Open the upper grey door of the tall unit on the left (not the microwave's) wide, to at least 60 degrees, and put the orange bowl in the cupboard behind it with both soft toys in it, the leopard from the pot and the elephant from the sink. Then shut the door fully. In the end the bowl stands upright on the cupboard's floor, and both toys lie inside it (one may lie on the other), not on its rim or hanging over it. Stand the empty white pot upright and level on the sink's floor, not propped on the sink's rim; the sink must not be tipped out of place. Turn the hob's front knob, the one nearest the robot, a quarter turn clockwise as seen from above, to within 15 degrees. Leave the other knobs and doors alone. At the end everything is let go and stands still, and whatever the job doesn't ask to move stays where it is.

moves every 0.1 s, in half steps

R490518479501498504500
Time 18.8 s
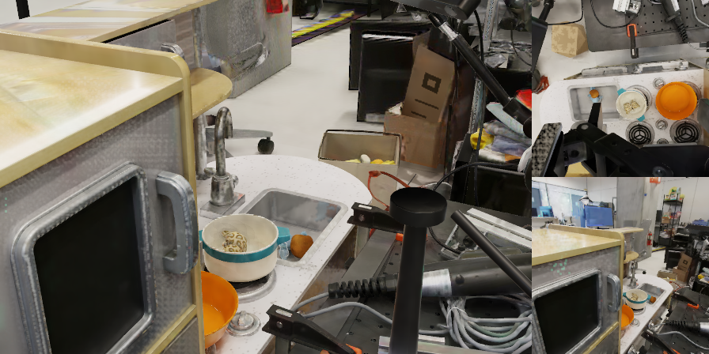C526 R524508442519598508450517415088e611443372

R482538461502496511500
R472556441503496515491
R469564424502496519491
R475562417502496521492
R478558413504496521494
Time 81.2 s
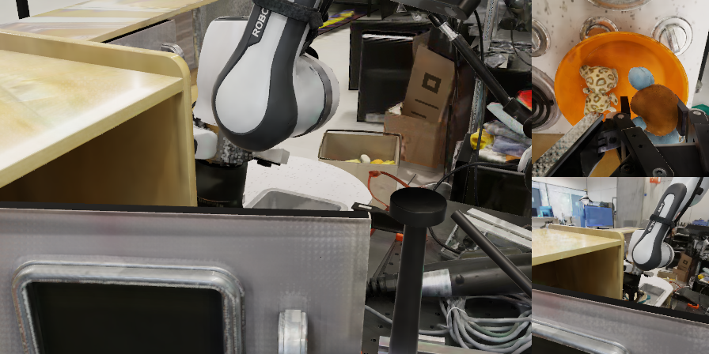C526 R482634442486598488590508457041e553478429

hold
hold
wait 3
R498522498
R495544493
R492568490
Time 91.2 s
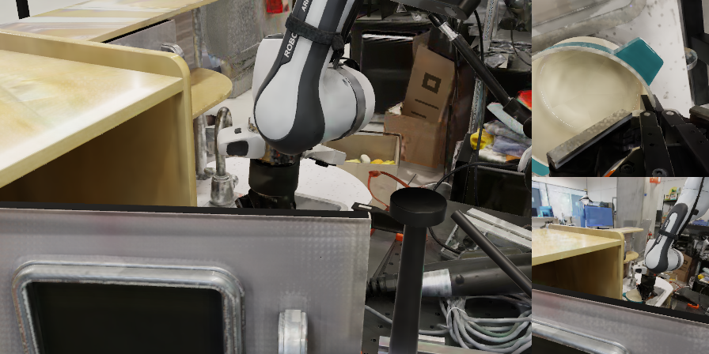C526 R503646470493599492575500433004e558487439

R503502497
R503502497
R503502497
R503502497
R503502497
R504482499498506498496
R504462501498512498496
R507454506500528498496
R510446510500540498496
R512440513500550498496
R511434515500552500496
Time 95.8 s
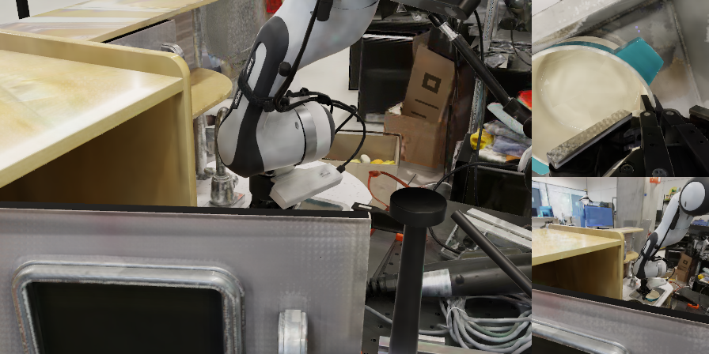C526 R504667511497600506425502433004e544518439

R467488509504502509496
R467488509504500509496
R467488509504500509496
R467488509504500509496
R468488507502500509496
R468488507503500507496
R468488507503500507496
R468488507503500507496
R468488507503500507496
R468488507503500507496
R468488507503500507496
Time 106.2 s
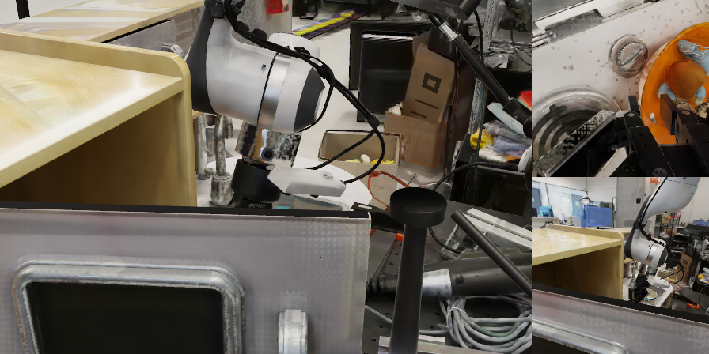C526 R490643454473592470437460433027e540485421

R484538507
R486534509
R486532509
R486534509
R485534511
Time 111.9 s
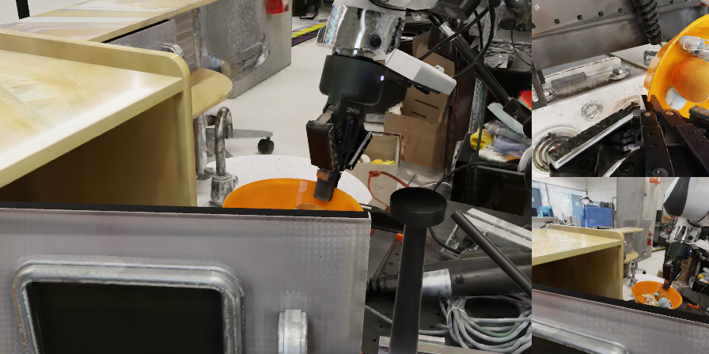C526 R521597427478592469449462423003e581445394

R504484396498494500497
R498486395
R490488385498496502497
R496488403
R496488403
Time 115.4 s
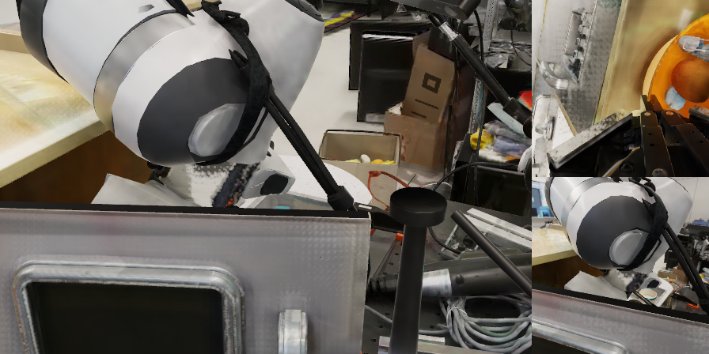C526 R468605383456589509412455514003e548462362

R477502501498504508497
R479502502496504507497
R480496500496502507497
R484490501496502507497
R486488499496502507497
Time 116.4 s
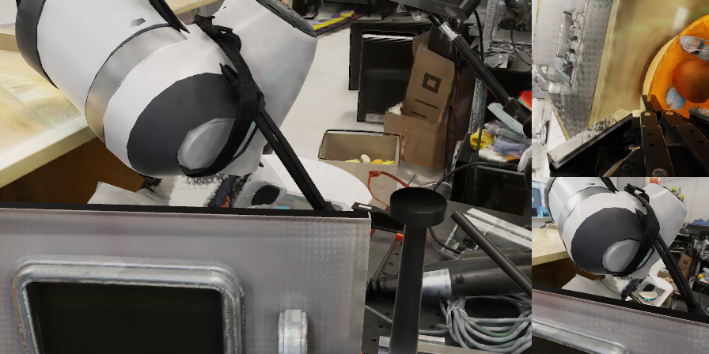C526 R465606384454588509413453515003e547464359

R498492498
R501494496
R503494497
R504494499
R504496501
R504496501
R504496501
R504496499
R504496499
R504496499
R504496499
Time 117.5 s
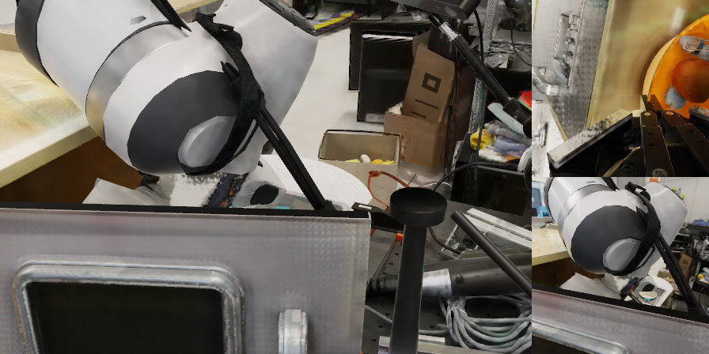C526 R465606383453588509414452516003e547464359

R502496498
R502498500
hold
hold
hold
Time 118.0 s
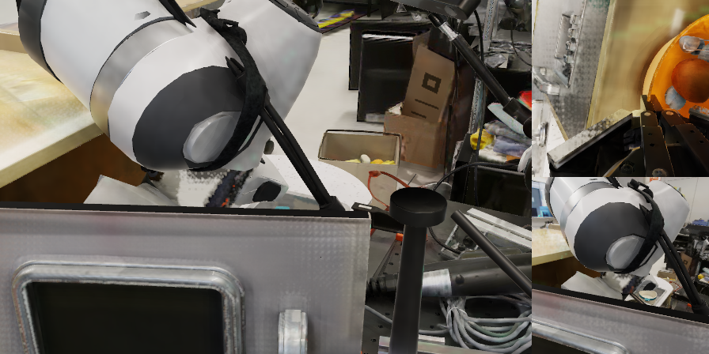C526 R465605383453588509413452515003e548463359

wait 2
R498508500
R498516500
R500516500
R500514502
R499514504502502498523
R499512504502502498523
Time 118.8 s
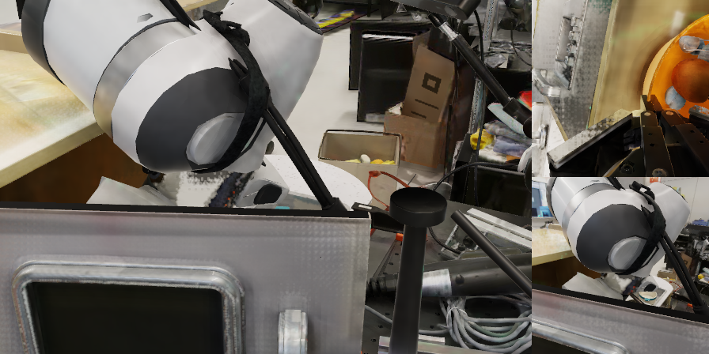C526 R465606383453588508414452516009e548463359

R499512504502502498523
R499512504502502498512
R499512504
R499512504
R498512502
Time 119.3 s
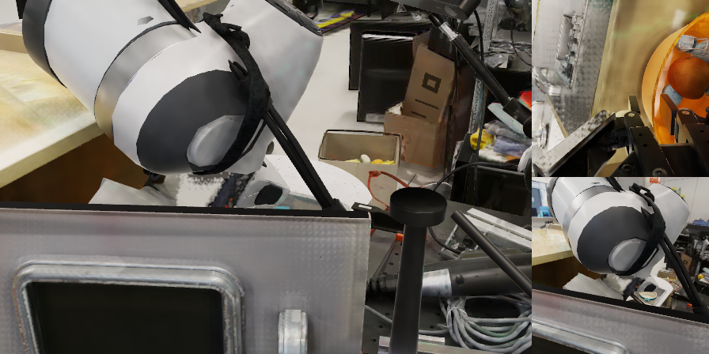C526 R466606383453588508413453516026e547463359

R496508499
R494504499
R492500500
R492498500
R506474499
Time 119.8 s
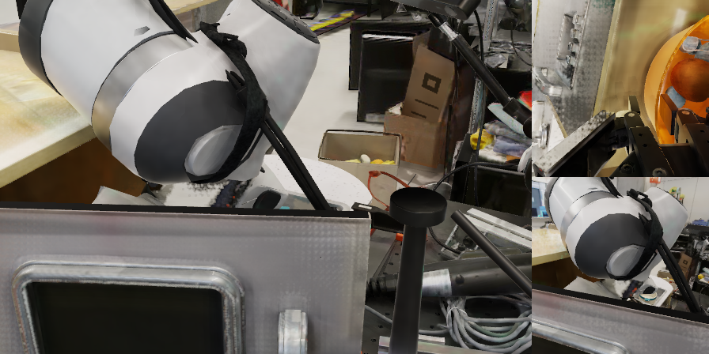C526 R465607383453588509413453516026e547464358

R523450497
R547420483495496503500
R564390467489490504500
R583378446480480508500
R594374434473470511500
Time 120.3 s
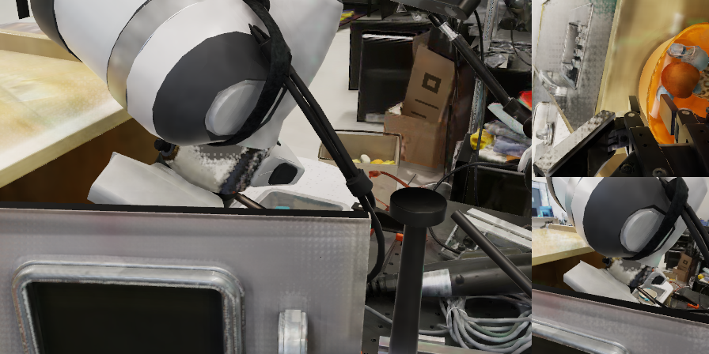C526 R470598379453588505413452515026e555457362

R590386442473466513500
R580402450474468515500
R562430468481478512500
R547456481488484508500
R531474490495490503500
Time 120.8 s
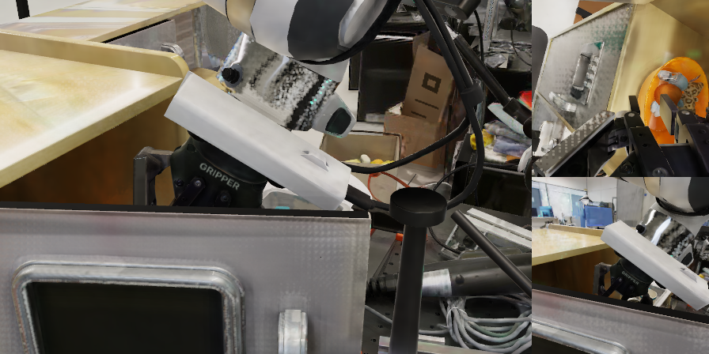C526 R479585372448585489415449511026e572446373

R522486492498492502500
R516490493498492502500
R515488495500492502500
R513486499500494502500
R510484500
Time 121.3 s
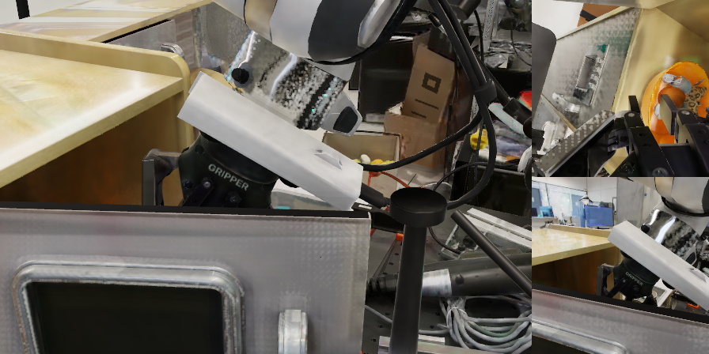C526 R481585371449585487414449508026e574446373

R506486499
R502490498
R500496498
hold
R498504500
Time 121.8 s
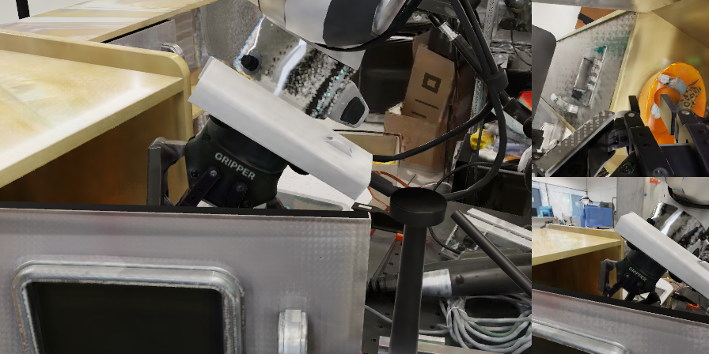C526 R481583371447584486415448508026e577445375

R498506502
R498506502
R498506502
R498506502
R498506502
R498506502
R498506502
R505494497497500495500
R507482487496498491500
R521458470491496484500
R538422449487494477496
R553384434482492470500e686474538
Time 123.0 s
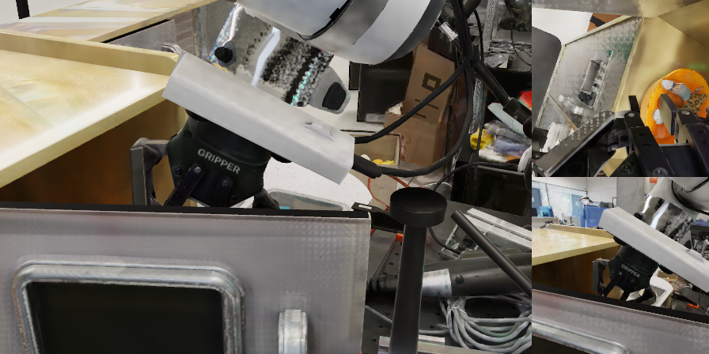C526 R480582368455588483411455506024e580444375

R556348428480492461492e708478530
R557360445483496466495e693482525
R561342452488496459500e684490511
R560370476497500465492e653496502
R536364485502504464492e608500492
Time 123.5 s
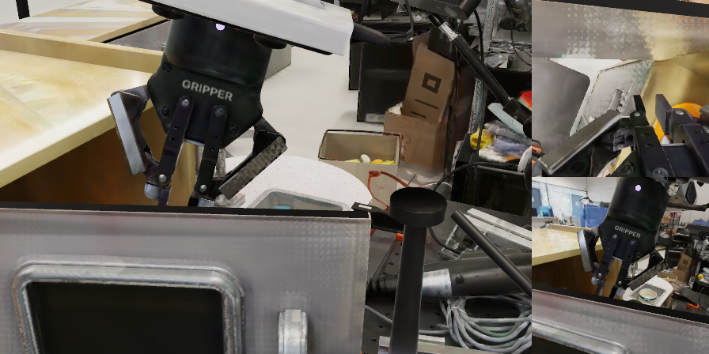C526 R486564357475593472403475504015e598442378

R500356482501506467492
R470376457498504473494
R454402437497502477500
R452430426496502481500
R457462415497502485500
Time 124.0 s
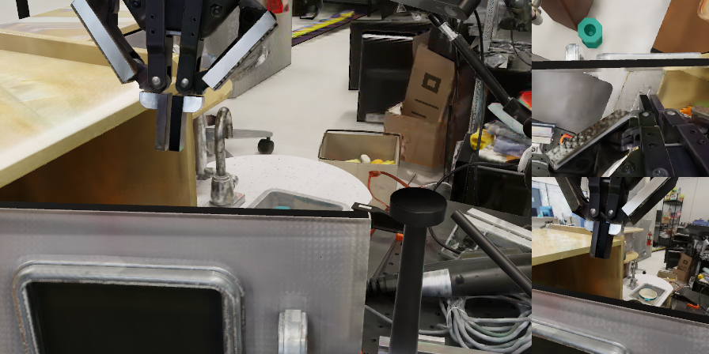C526 R486545349491596473400492506006e604442376

R459482405497502487500
R464492400498500489500
R468520409498500491494
R472544422497500493514
R472552441497500495500
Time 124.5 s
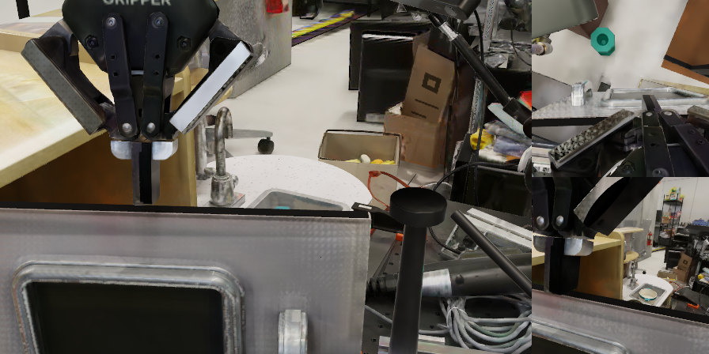C526 R485549335499596473400500505007e595442375

R469560463496500499505
R468564477496502501493
R476542509502492502486
R483522533507482504500
R487502552515468507500
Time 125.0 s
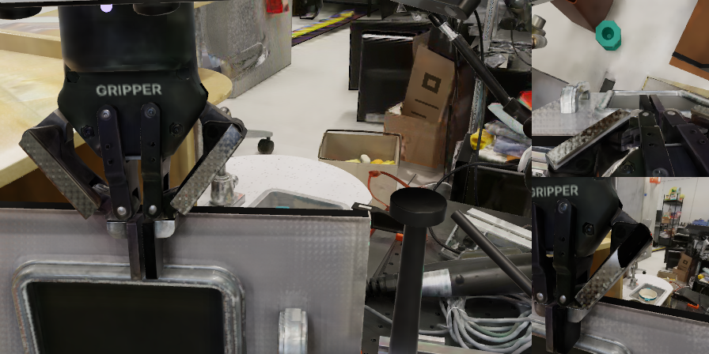C526 R484560336503597477400503500006e587443374

R489488561521460509500
R491486561523456509500
R490484557523454509494
R488484555523454509514
R487482552523452509500
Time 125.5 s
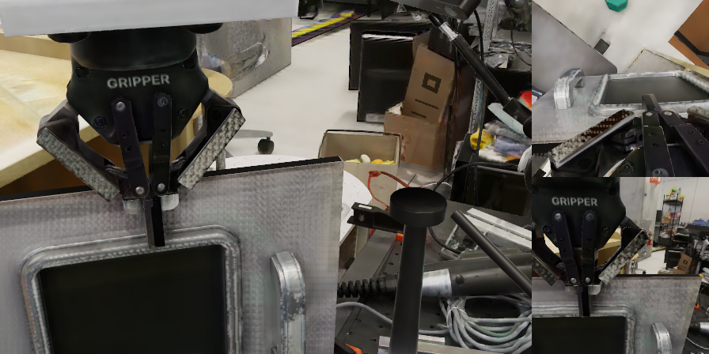C526 R484561347503600494404501473007e587443375

R485480550524452511505
R483480550524452513494
R480482547521452515486
R478482544521452519500
R476482544520452523500
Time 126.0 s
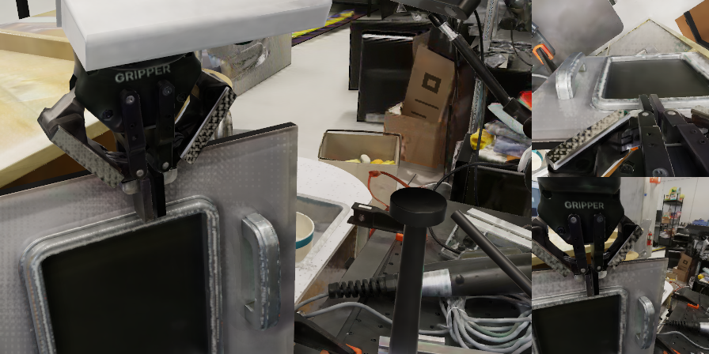C526 R481561357497599512416503446006e587443375

R476482544519452525500
R474480544517452526500
R475480542517452526500
R473478539515450526500
R474478535513452527500
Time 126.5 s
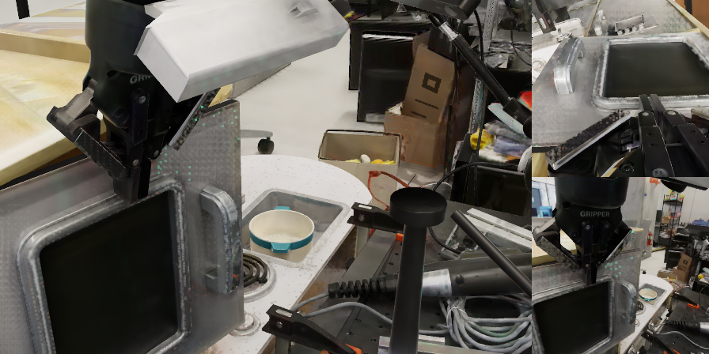C526 R476561364479596521436502424006e590442375

R480478524508464522500
R483478521508470520500
R484476517508472518500
R484476515506474518500
R483476515503480515494
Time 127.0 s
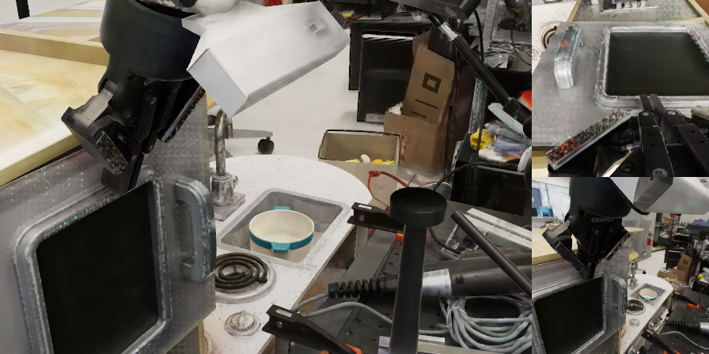C526 R473561368467592522450502413006e592442375

R483476515499486512514
R481476514500490510500
R481476512500492508505
R484476507498494508494
R487478503498494508486
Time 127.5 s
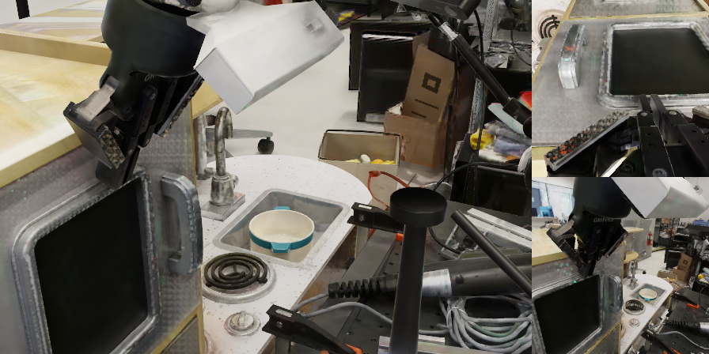C526 R472561370464591521453502412007e592442376

R487478501498494508500
R488480499499496506500
R490480500497496505500
R492480500499496506500
R494484501
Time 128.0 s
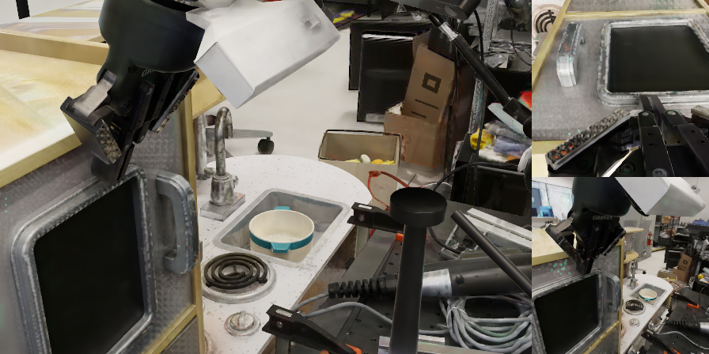C526 R471560370462590520455501411006e593442376

R496486501
R496488501
R496490501
R498492502
R498494502
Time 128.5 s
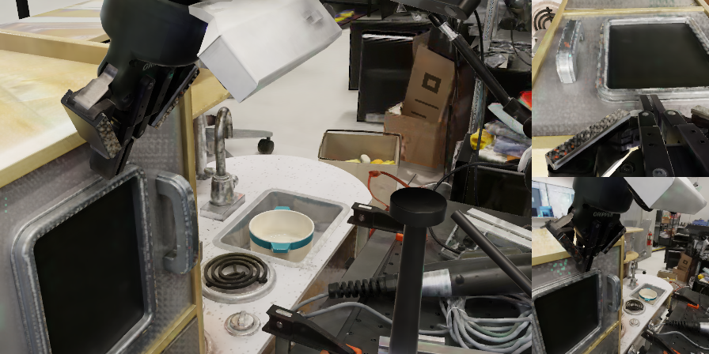C526 R471558370461590520456501410006e594442376

R496494501
R496496501
R496496501
R496496501
R496496501
R496496501
R496496501
R496496501
R496496501
R496496501
R525496505
R555498512
R557498510
R572516526502494492500
R580534538503488484500
R581548544503484478500
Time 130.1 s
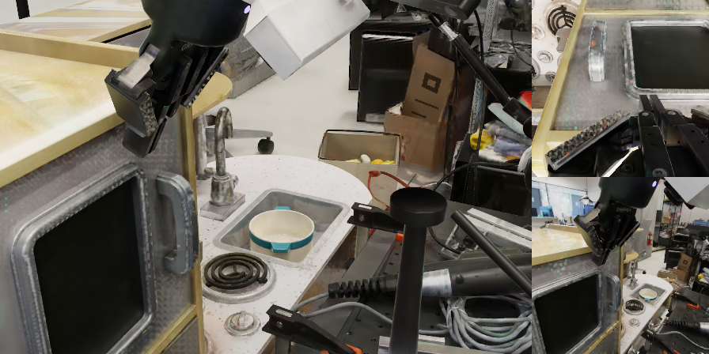C526 R478557378461590521459503409006e602442376

R573556552503480474500
R566560555504478472500
R558560553506478473500
R556562553506476471500
R554566554506476471500
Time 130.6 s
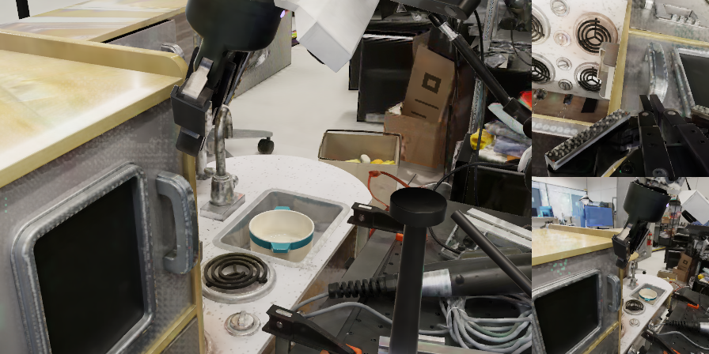C526 R486564392470593520474512404006e603442380

R552568554507478469500
R551572558507478467500
R548576561507476467500
R546576563507476467500
R545576569509476467500
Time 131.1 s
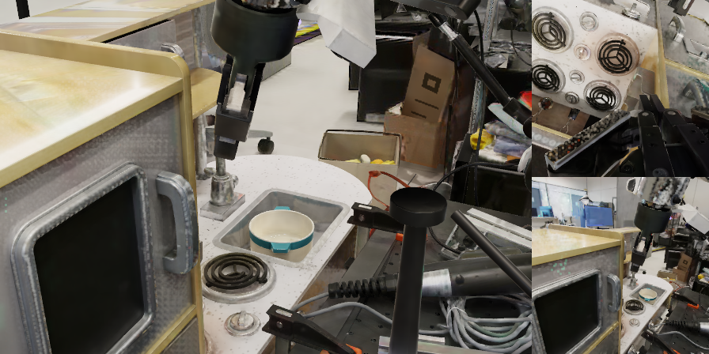C526 R494571405480596521491519402006e600442382

R544576571510476465500
R540572570511476468500
R534574571511472468500
R529578574511470468500
R525574565510472472500
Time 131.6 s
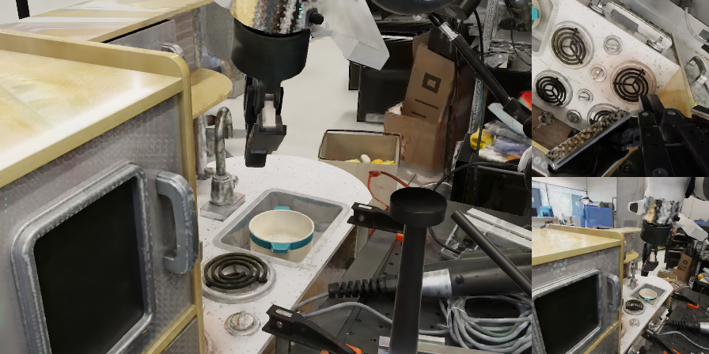C526 R501580419491597523511524404006e593442385

R519582563508468473500
R515588563506462473500
R510578547505468477500
R505586544503466478500
R501594541500460480500
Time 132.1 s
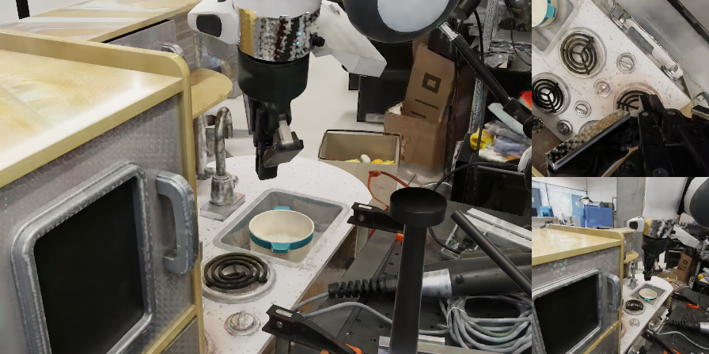C526 R503589430496597525533525409006e581444389

R496604538496452481505
R492612535494450482505
R490616528493448484508
R488618520491450486500
R485620513489450485505
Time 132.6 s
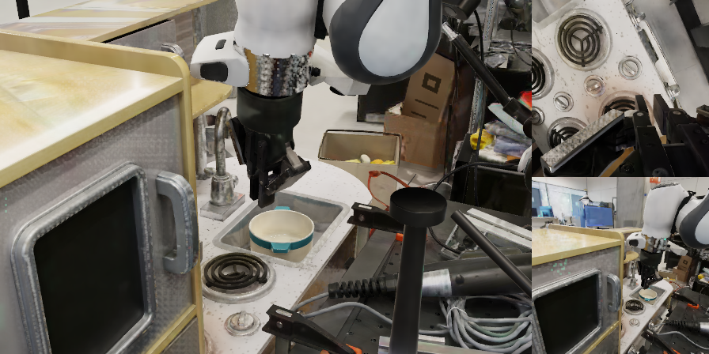C526 R502603438495598521562520424014e567450396

R484620509487450485500
R482620506484450486500
R481620504484452486500
R481620502484452488500
R480620498482452488500
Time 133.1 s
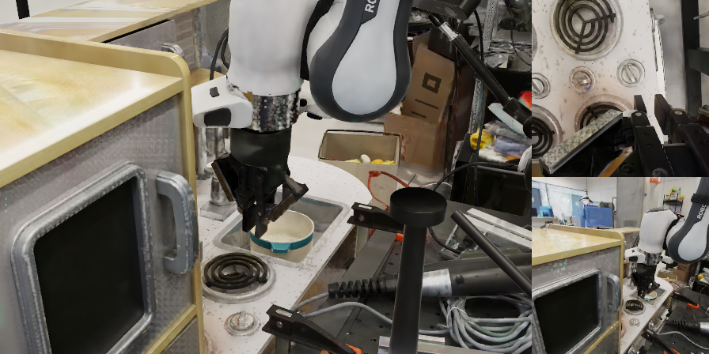C526 R499618444495599515585512448016e556460408

R478620495482452490507
R479616493482454490507
R484598486486466491506
R487588483486470491500
R490580479488472491500
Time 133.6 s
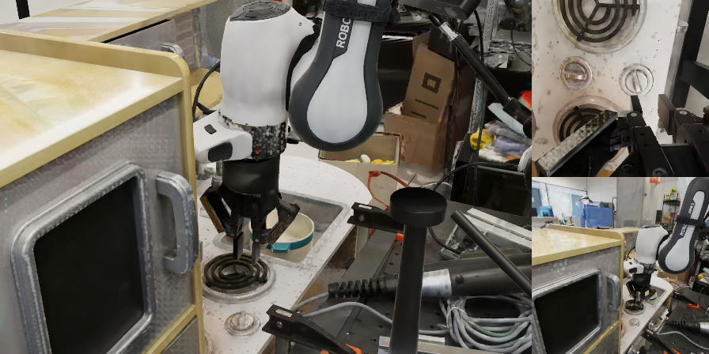C526 R496631448496600507595506471023e552471421

R492572478488474491500
R495566476490478492500
R497558475490484492500
R500554471490486492500
R500552469490486492500
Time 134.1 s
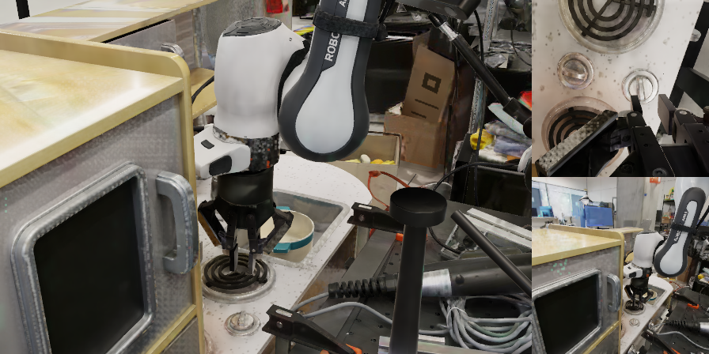C526 R495636450497600505598504482023e552477427

R500552469490486492500
R500554469490486492500
R500554469490488492500
R501550467491492494500
R501544465491494494500
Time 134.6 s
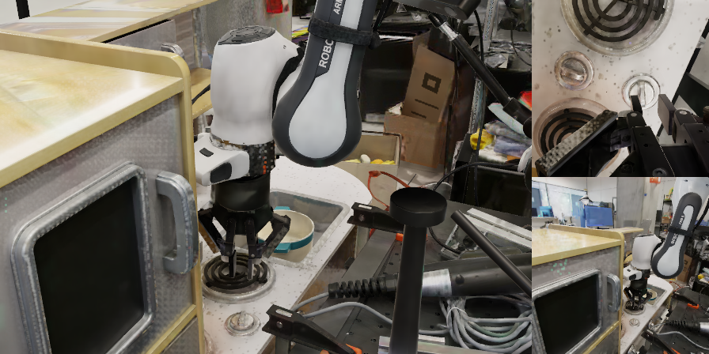C526 R494639451498600503599503489023e552479429

R502538464491496494500
R502534464493498494500
R504532464493498494500
R504532462493498494500
R503530468493500496500
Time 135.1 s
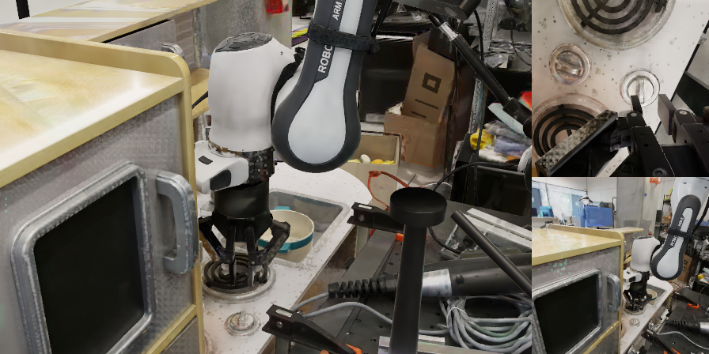C526 R495641448499600502600501491023e551481430

R500522480495502497500
R500512492
hold
R500496502
R502494500
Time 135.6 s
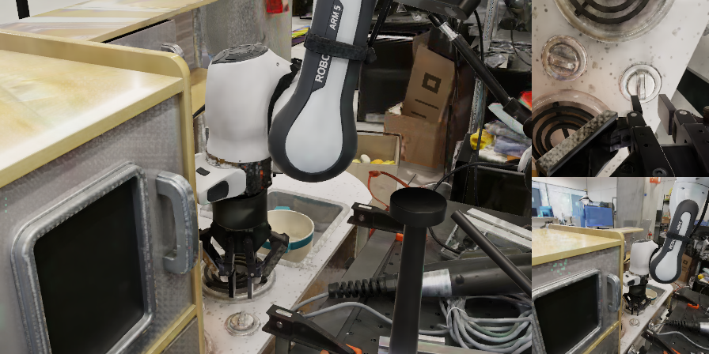C526 R494644446500600499600500490023e551484432

R502494498
R502494498
R502494498
R502494498
R504494499
R504494501
R504494501
R504512501
R504528501500498500500
R504540501
R504548501500496500500
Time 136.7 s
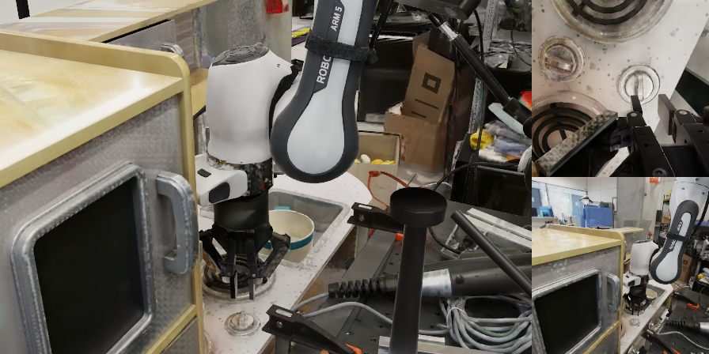C526 R495645446501600500600499491023e551484432

R498546500
R491546502
R485544503
R485544503
R485544503
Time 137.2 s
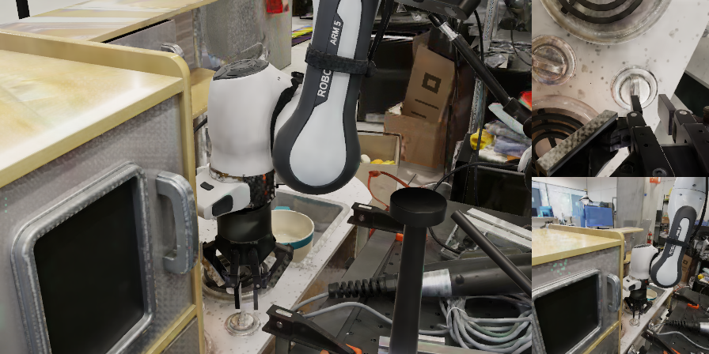C526 R496649446502600499600498492023e549487433

R487544503
R487544503
R487536503
R487530503
R487526503
